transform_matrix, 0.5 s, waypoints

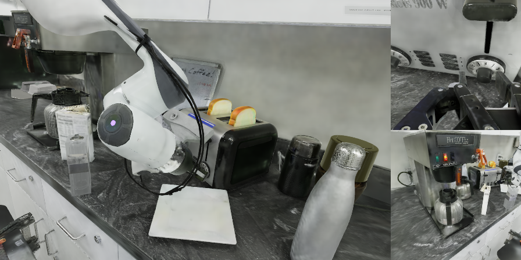R 560 -151 54, 80 7 -59, -1 -99 -12, 43. Camera 111 -470 382, 74 57 -35, 64 -77 10
matrix: 0.596 -0.007 0.803 0.560 -0.103 -0.992 0.068 -0.151 0.796 -0.123 -0.593 0.054; gripper: 0.043

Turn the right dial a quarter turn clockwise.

matrix: 0.686 -0.103 0.720 0.558 0.094 -0.969 -0.229 -0.154 0.721 0.225 -0.655 0.052; gripper: 0.042
